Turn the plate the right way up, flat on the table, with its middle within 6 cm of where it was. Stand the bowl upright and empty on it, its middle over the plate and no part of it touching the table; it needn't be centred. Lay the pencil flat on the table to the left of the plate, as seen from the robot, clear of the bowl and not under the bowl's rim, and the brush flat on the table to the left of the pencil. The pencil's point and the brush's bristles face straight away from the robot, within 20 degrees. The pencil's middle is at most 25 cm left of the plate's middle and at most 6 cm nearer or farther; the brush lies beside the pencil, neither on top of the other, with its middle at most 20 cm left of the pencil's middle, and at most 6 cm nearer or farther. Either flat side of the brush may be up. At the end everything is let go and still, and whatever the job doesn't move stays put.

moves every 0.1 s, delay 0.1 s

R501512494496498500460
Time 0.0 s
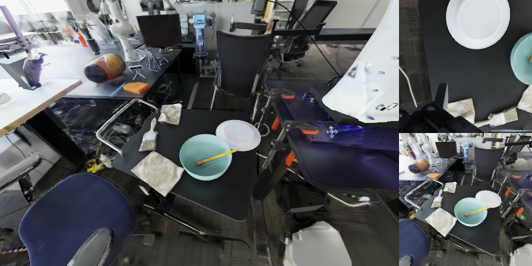C544 R537512380494599490482489402088e651409356

R502525488491495500460
R502537481489494500460
R500544478488494500460
R499546477489494500467
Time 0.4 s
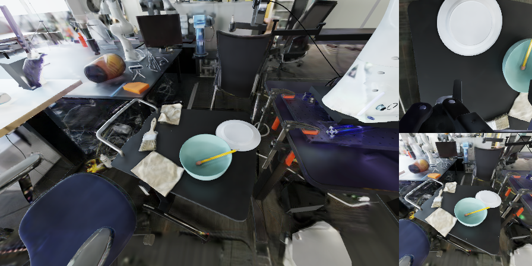C544 R539518377495598483486482403058e649408358

R499547477489494500478
R499547478490494501488
R499547479490494501500
R499547479490495501500
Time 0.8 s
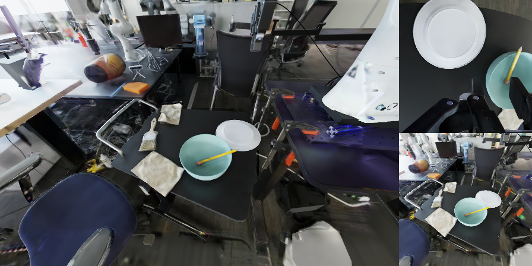C544 R540534369498596471492471405030e638406363

R499547479490495501500
R499547480491495500500
R498535488494496500500
R498536489495496500500
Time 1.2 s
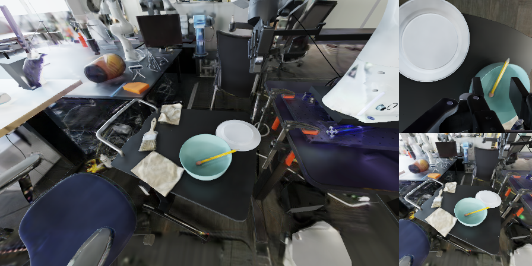C544 R541545362499592461496461408030e626404365

R497537488494495501500
R496541485492495501500
R495533491495496501500
R495537493496496500500
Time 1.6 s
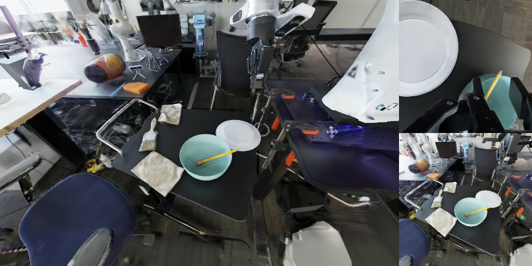C544 R542554356501589454499454411030e613405364

R494539491495495500500
R495543486493494500500
R497548483492493499500
R497550481491493499500
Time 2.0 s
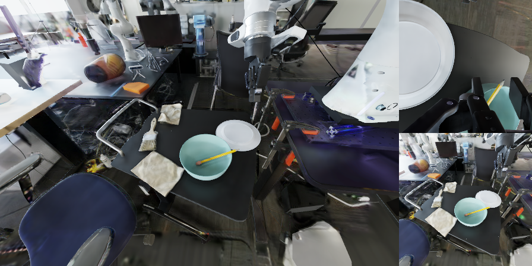C544 R543566352503585448504448415030e594409358

R496552480491493499500
R495539486493495499500
R495539487492496500500
R494538485491496501500
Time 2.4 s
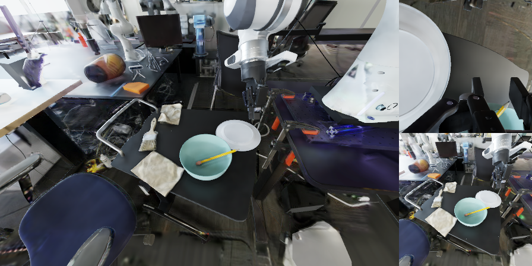C544 R544577347508582443507443418030e578417353

R494542482489496501500
R495546483490496501500
R494547486492497501500
R494544489494498501500
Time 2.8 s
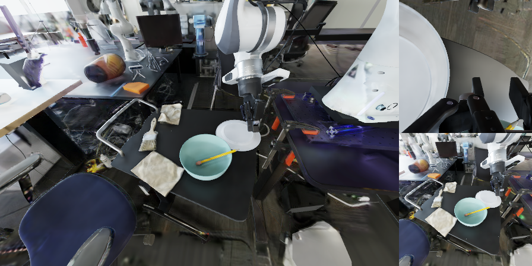C544 R545588342511578438511437423030e566426352

R493536491495499501500
R493529493496500501500
R492522495496501502500
R491517496497502502500
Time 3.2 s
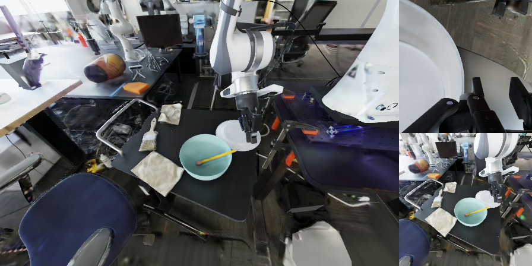C544 R545600340513576436512435425030e557437351

R492514496497502502500
R492509497497502502500
R492508497497501502500
R492508497497501502500
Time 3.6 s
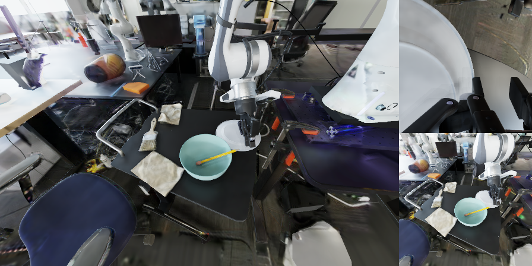C544 R545603340513576436511435425030e554441351

R492506497497502503500
R493506497498502503500
R494507498498502502500
R494506499498502502500
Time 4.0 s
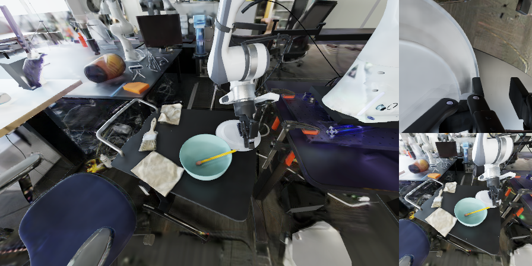C544 R545605339513575435512434426030e553442351

R494506499498501502500
R494506499498501502500
R494506499
R494506499
R494506499
R495506499
R495506500
R493504507
R492503514
R491503520
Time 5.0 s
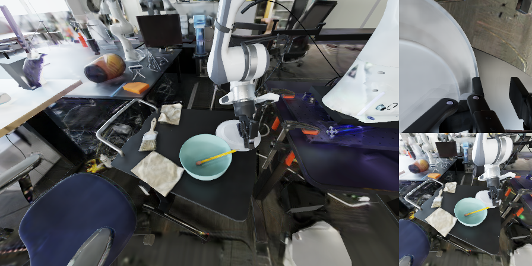C544 R545605339513575435512434426030e553443352

R491503526
R493503529
R494503530
R495503529
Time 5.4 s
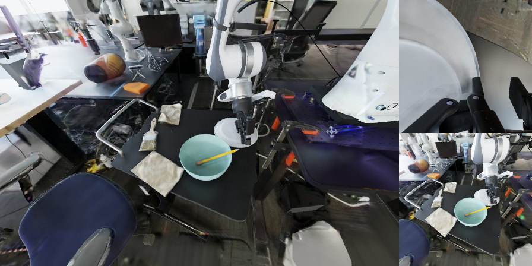C544 R543605345511575435511434426030e552443354

R495504529
R495504528
R495505528
R495505528
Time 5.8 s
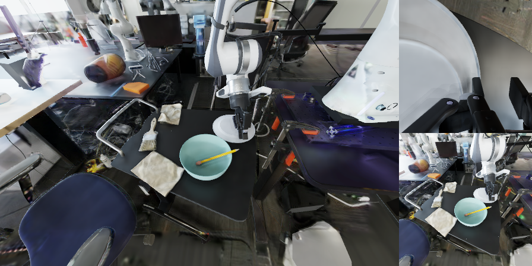C544 R541604352510575434511433426030e552444358

R496505529
R496506530
R496506530
R496506531
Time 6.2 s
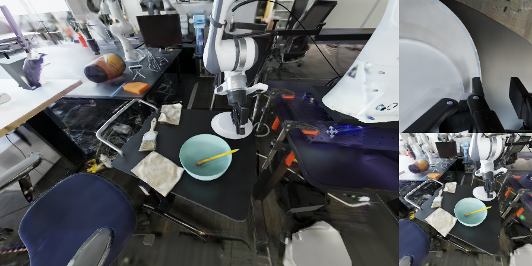C544 R540604359510574434512433427030e551445361

R496507531
R497507529
R497507527
R498494525497499498500
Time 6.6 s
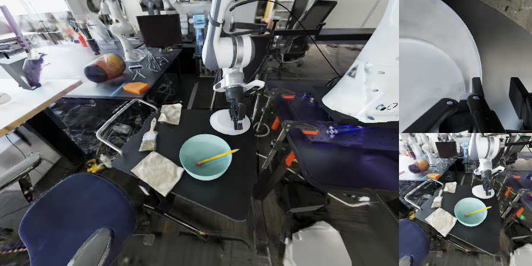C544 R539604365510574434512433427030e551446364

R498481524493498497500
R495479533490499497515
R491479541489500497515
R488483548489500497511
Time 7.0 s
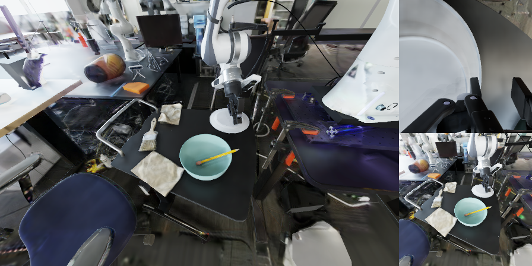C544 R538600371512571430513429431039e551447369

R491490536492500497500
R491495536492500497500
R491499536492499496500
R490499542491498496500
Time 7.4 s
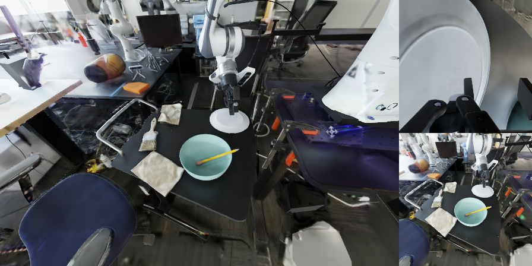C544 R536597383512565425513424436045e552450378

R491500536493498496500
R491500540492499496500
R491499542491499496500
R490499547490498496500
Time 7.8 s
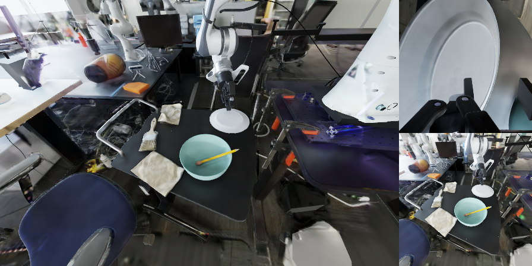C544 R533597395515559421512419442045e552459387

R491499538492498496500
R491504539492498496500
R490507537492498496500
R490508536492498496500
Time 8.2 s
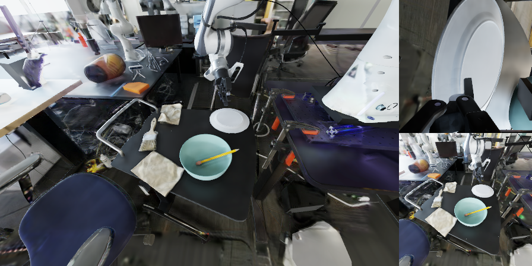C544 R532597405516554417512416447045e553467395

R491509534492498497500
R493506525494499497500
R494508519494499497500
R495508514494498497500
